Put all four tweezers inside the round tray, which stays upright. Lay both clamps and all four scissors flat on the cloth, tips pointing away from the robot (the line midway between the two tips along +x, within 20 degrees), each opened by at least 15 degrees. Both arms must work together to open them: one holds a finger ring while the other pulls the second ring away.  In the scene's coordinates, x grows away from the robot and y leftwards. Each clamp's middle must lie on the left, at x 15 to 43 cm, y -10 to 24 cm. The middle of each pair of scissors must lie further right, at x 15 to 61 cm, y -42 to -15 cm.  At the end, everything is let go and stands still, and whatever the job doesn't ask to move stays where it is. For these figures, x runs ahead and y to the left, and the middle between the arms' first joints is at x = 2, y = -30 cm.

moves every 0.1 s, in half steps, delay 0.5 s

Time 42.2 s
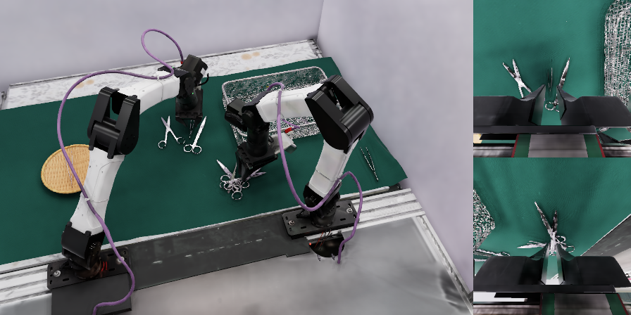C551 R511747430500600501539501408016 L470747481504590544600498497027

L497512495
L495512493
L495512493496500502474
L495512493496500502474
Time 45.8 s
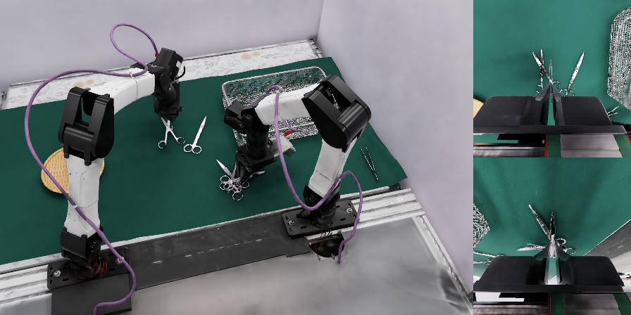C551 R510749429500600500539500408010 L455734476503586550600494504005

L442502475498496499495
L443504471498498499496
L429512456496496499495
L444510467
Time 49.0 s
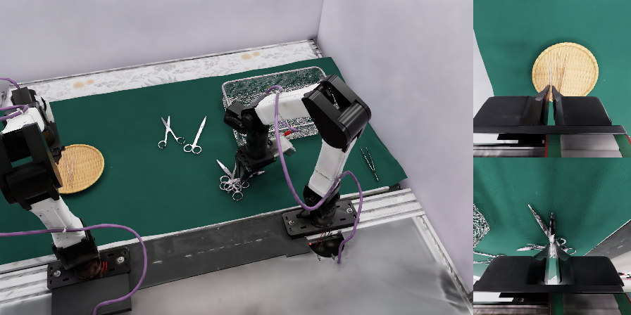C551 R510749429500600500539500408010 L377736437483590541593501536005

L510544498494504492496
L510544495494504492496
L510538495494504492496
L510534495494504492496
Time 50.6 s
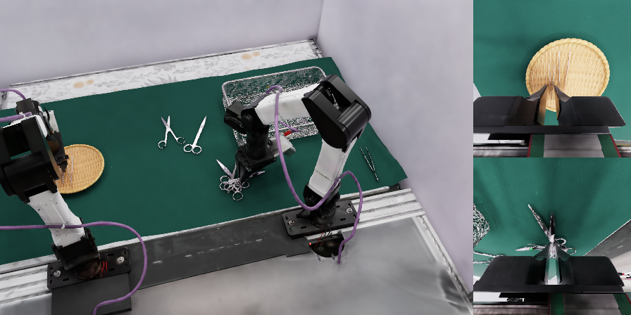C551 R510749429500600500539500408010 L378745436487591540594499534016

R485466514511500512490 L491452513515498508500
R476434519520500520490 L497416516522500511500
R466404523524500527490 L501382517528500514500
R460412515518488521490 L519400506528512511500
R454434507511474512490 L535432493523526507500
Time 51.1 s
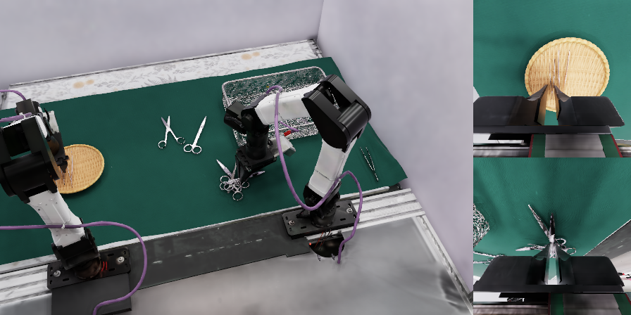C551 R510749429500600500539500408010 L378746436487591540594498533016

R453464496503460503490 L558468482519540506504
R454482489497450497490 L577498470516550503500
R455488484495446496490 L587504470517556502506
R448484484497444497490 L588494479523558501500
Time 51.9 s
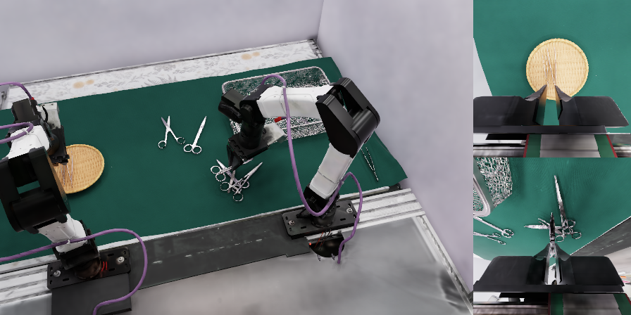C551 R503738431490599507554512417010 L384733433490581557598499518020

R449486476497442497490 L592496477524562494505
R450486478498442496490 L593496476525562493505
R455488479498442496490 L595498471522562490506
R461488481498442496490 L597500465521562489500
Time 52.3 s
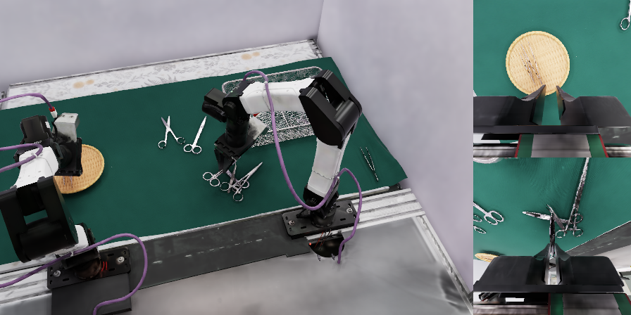C551 R496738429492600504575508434010 L396734427506575565600499492025

R466492484500442494490 L600502462518562486500
R469494486500442494490 L599504460516562485500
R461512484501450496490 L601504455513562482505
R453528480503458497490 L598504453513562482505
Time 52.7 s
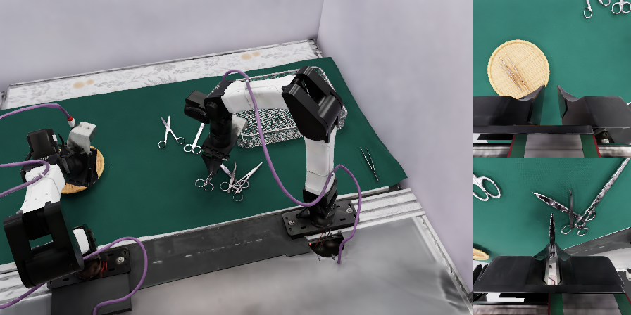C551 R489738427494600501590505457010 L408734423526568569594499466029

R461546484504472498490 L599504451512562481506
R468556494504484501490 L597504450511562478500
R473544506506494505490 L597504450510560477505
R482534511506498505490 L593502451510558477500
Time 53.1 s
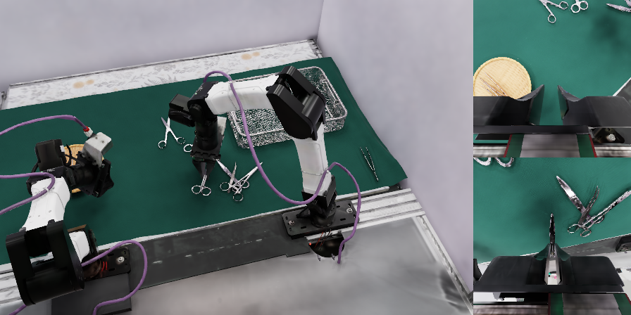C551 R483739424498600498598502483010 L420735419547560565581501442032

R488520508505498504490 L570496466507544483500
R488514508505498504490 L562492472507540483500
R491510508 L554492475507536483500
R493510505 L555494474507536483500
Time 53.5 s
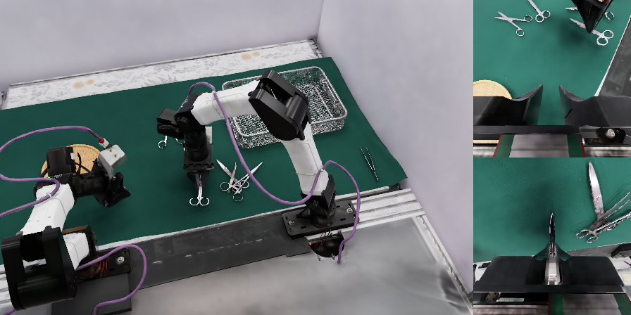C551 R480746421502600497600498497010 L432737413567552553562500421039

R496510505 L545494476505528486500
R496508505 L541492480505524486500
R496506505 L536488484505522488500
R496506505 L533492484502520489500
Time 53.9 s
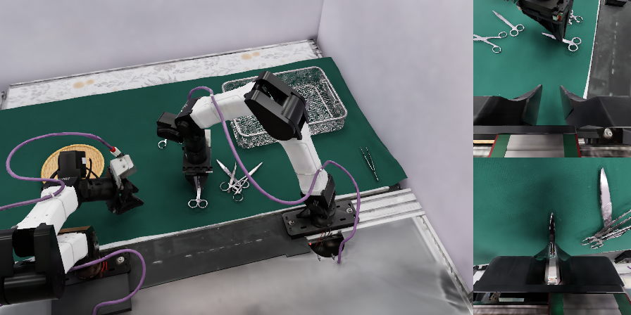C551 R478749421500600497600500498010 L442738408580546538543499410041

R496506505 L531494482499520489500
R496506505 L529494483501518487500
R497506503 L526494483499516489500
R499504502 L523492483501516490505
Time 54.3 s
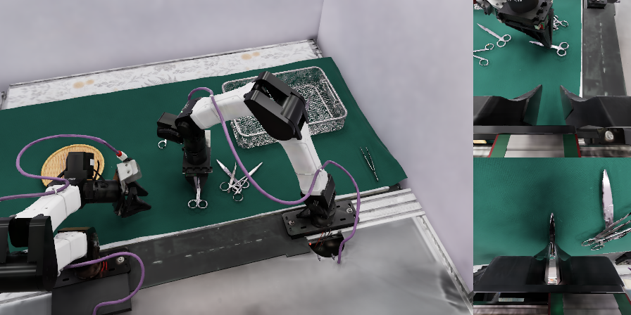C551 R478750421499600497600500498010 L447739406586542529532499405041

L523492483501514490505
L519492485499512492500
L516492488498510493500
R498500499500500500514 L513492488497508495500
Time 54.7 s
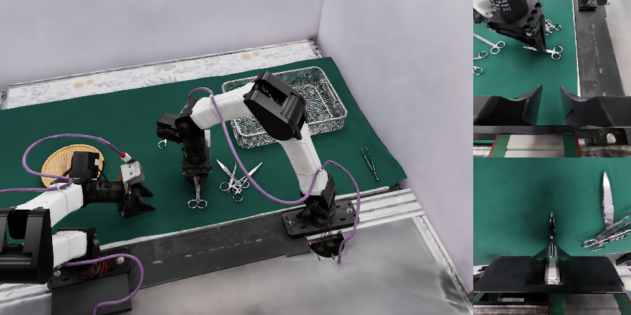C551 R478750422499600498600501498010 L450739404589540523525499403041

R500500497500500500512 L511492488497508495500
R500500497500500500511 L511492488498506493500
R500496497 L509492489498506493500
R501496498 L509492489497506495500
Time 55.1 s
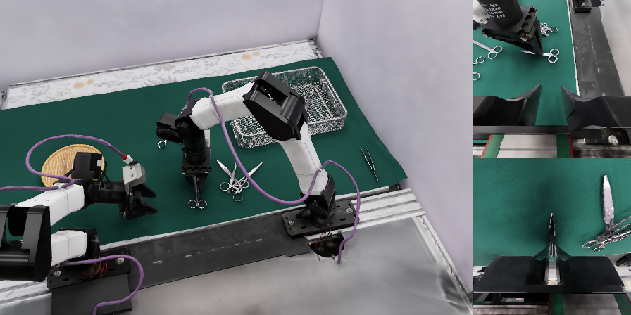C551 R478750422499600499600501498010 L452739404590538520522500402046

R500496497 L507494492497504495500
L505496494
R500496497
hold
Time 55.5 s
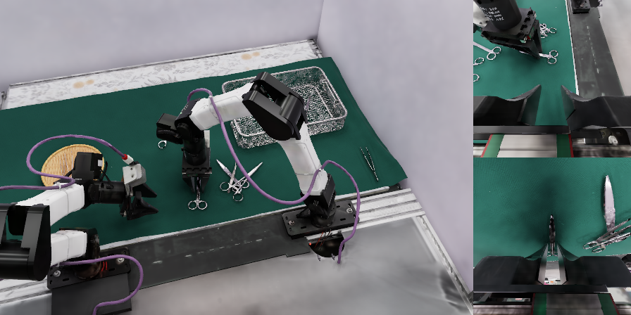C551 R478751422499600499600501498021 L453739403591537519521500402046

hold
hold
R493478502503500505500 L514504505
R486458504504500511500 L530508508
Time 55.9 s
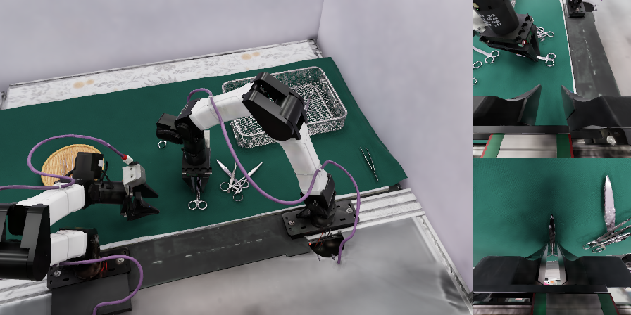C551 R478751422499600499600501498021 L454738402592535517518499402046

R482428503508498521500 L553512515
R478400504513498530500 L564518527502492504500
R479404506512498529500 L546510538505486504500
R487428502515484519500 L533500550509482502500
R498462499517472507500 L523492555513478501500
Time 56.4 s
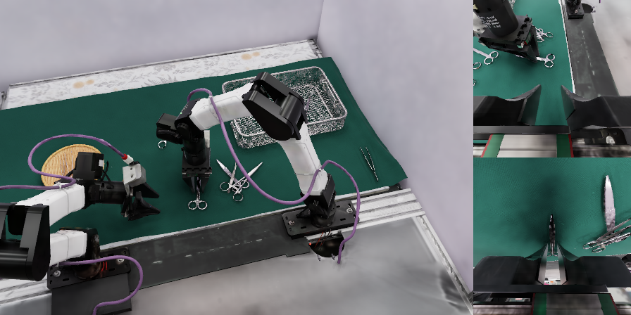C551 R478751422499600499600501499021 L455738402593534515516498401046

R507484492520460499500 L516496543511482502500
R509484492523456499500 L509494535510486501500
R514484493526454501500 L499494531510486501500
R515480495527452505500 L496496529509486502500
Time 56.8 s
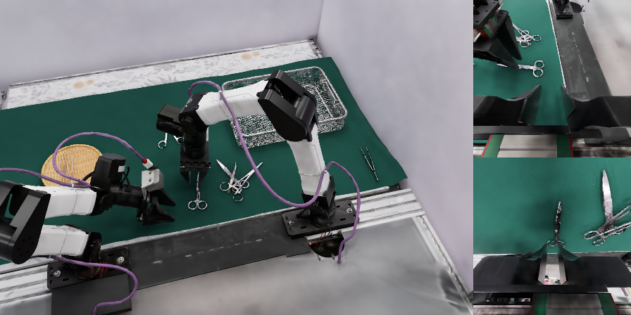C551 R475741422488599504599512501021 L465741399593536506509493401046

R512478495529452509500 L494498524507488504500
R507476498528452514500 L493500523507488504500
R501478498528452517500 L496498520506492502500
R499480502528452517500 L498498514506494500500
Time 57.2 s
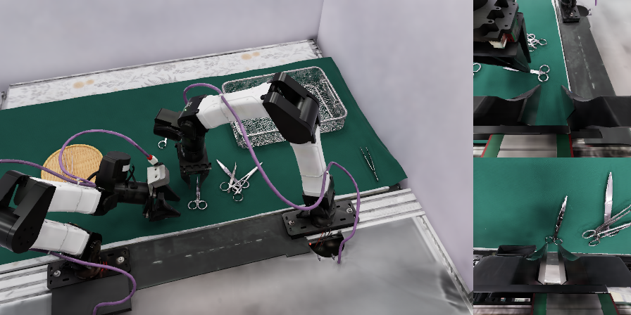C551 R476741419489599508598509519021 L468741402593535510513494401046

R493480502527452518500 L498498509
R489478504528452519500
R488478505527454521500
R485478505526456522500 L498504496
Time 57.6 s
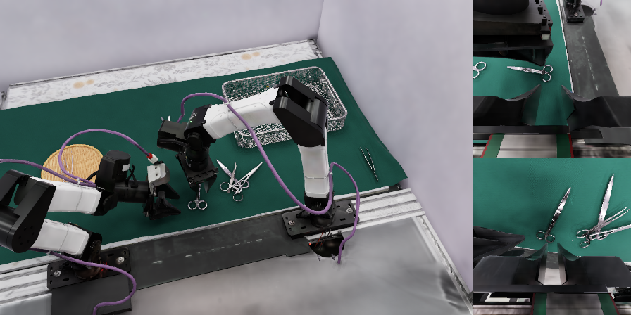C551 R481741415488598515590505543021 L467741404592536514516496401046

R483482507520468520500 L498504496
R481484507514482518500 L500502497
R481488507510492516500
R483490507507496514500
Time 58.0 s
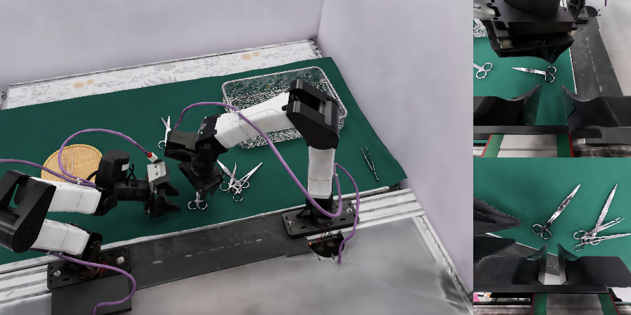C551 R484742412480596520577502564021 L467740405592535516518499402046

R486490504507498514500
R483484504505500515500
R481480507505500515500
R479478508504502514500
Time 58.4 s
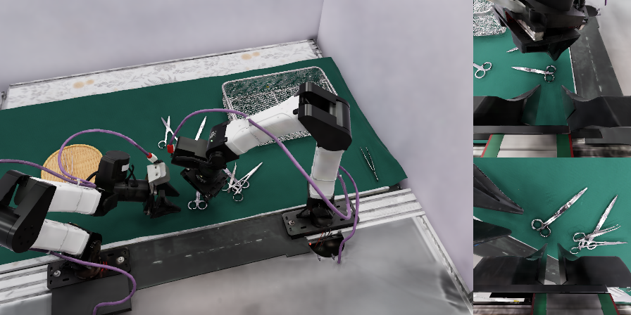C551 R485743411474594523566500575021 L467741405592535516518499402046

R477476511504502514500
R479478511504502514500
R479478511504502514500
R481480510504502511500
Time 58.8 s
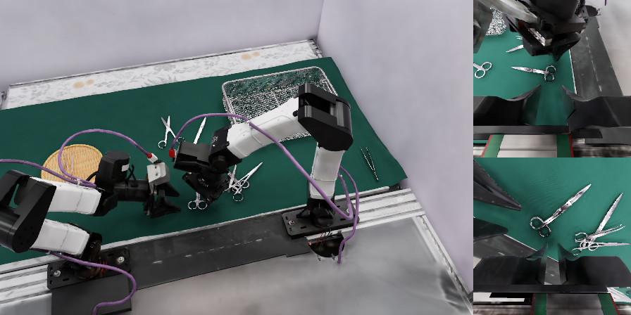C551 R486745410473594523565499576021 L467741405592536516518498402046

R488486508502502507500
R493494505
R495496503
R496496502
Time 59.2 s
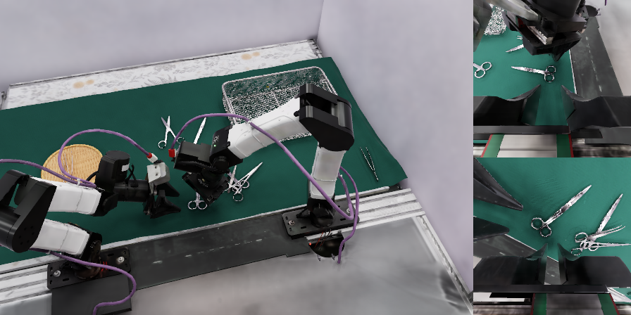C551 R485744410471593524565500576021 L467741405592536516518498402046

R496498502
R496498502
R496498502
R496498502
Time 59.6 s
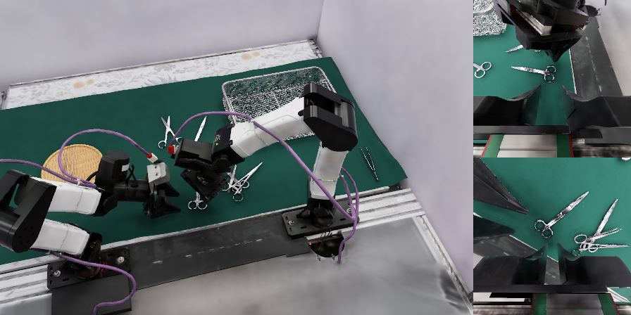C551 R484742411468591525565502576021 L467741405592536516518498402046

R496498502
R496498502
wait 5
R495512506 L520508504
R492518512 L536514510
R492520512 L536512513
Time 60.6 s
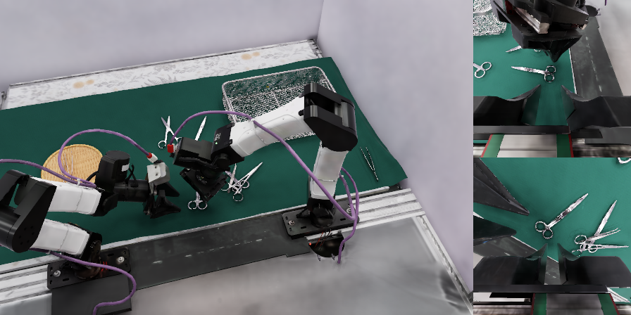C551 R483742411467591525565502576021 L467741405592536516518498402046

R493526508 L534506525508496499500
R496528502 L529498536514492496500
R497530500 L528502535514494496500
R501530498 L526500534514494496500
R507528498 L523490534517494496500
R510532495 L516496527513494498500
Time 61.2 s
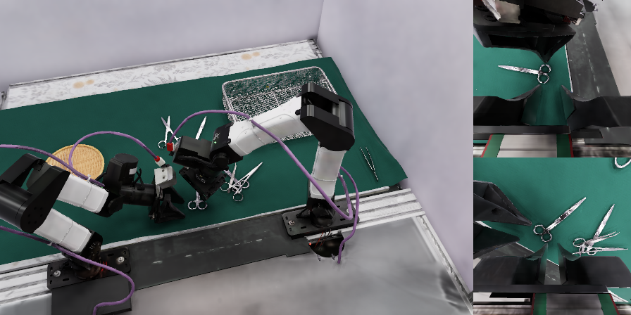C551 R482743413467591526565502576021 L470745403592538511515492402046

R514536493497498495500 L510502525511494499500
R517540493497498492500 L507506522508494499500
R522542493497498492500 L505508518507494501500
R522540493497498492500 L502512515506494502500
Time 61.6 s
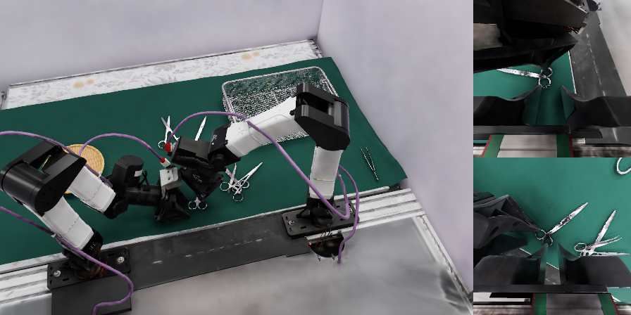C551 R480744414466590526565503576021 L473748404592537512515493401046

R522536493497500492500 L501512511503494503500
R525536490497498492500 L498512509502494504500
R525534487495498490500 L498512506502494507500
R525534487495498490500 L496512505502494507500
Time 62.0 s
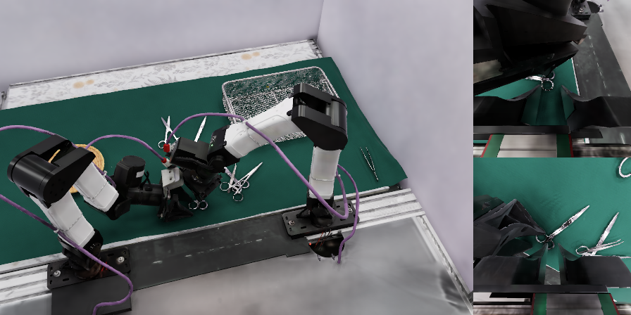C551 R479745414465590526565503576021 L475748406593535513515496401046

R526534486494498489500 L496512505502496507500
R526534486494498489500 L496512505502496507500
R523532486494498489500 L496512505502496507500
R516520488495498493500 L495512503500496506500
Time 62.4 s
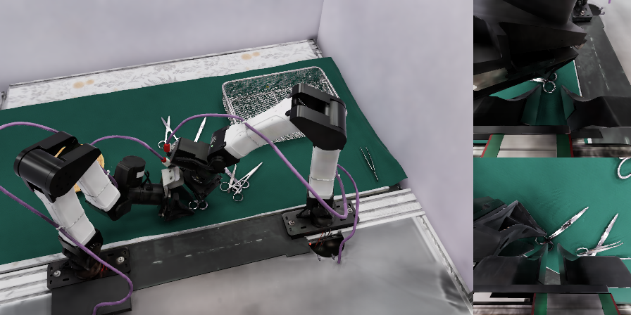C551 R478746415464589527565503576021 L476748407593533514516497401046

R509512489 L495510503499496504500
R508508494 L494510500
R508508497 L494510500497498503460
R508508497 L494510500497498503460
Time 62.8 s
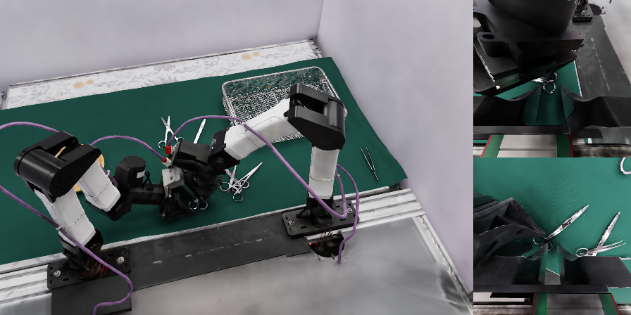C551 R480748415466590527566502576021 L476748407593534515516498401046

R510508498500500497479 L496510499497498503467
R508508499500500497479 L495510496496500505473
R510508501500500497487 L494510495496500505473
R510508501500502497495 L494510495496500505473
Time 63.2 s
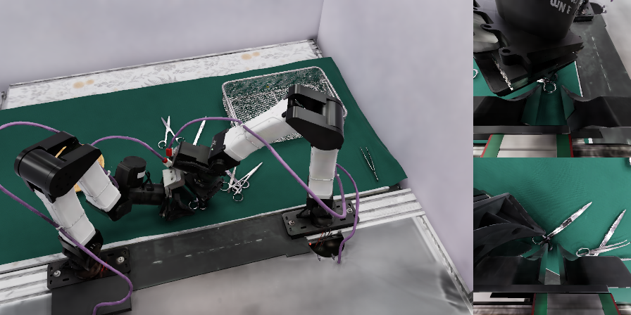C551 R480749414467591526565503576021 L476748407593534515516499401040

R510508501500502497495 L495510493
R508508499500502497495 L495510493
R510508501 L494510495
R508508499 L494510495
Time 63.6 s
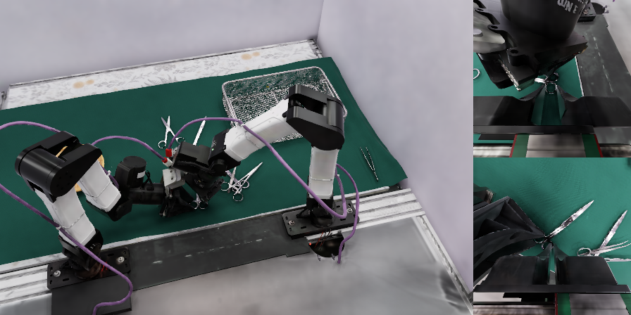C551 R480749414466591525564503577005 L476748408593534516517499402028

R510508501 L494510495
R510508501 L494510495
R514506502500492497495 L494508495
R519504503500482497495 L494504495
R526502507501468496495 L494504495
R533500508500456494495 L495504496
R533502508499462492495 L497506495
R536502510502460491495 L497506495
R538502512504462490495 L497506495
R541502514504460490495 L498506493
R542502516505458488496 L498506493
